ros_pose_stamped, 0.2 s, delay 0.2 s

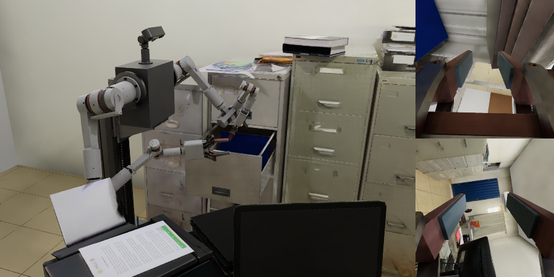R 432 -76 382, 92 38 11, -6 -14 99, 57. L 331 324 282, -45 16 -88, -1 -99 -17, 37. Camera 902 -1615 1007, -32 88 -34, 94 34 0
right_pose: {position: {x: 0.4324, y: -0.0760, z: 0.3819}, orientation: {x: 0.401, y: 0.535, z: 0.638, w: 0.381}}
right_gripper: {position: 0.0568}
left_pose: {position: {x: 0.3311, y: 0.3236, z: 0.2824}, orientation: {x: -0.969, y: -0.014, z: 0.232, w: 0.084}}
left_gripper: {position: 0.0372}

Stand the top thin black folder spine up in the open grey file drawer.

right_pose: {position: {x: 0.5214, y: -0.1565, z: 0.3623}, orientation: {x: 0.575, y: 0.420, z: 0.590, w: 0.381}}
right_gripper: {position: 0.0557}
left_gripper: {position: 0.0381}
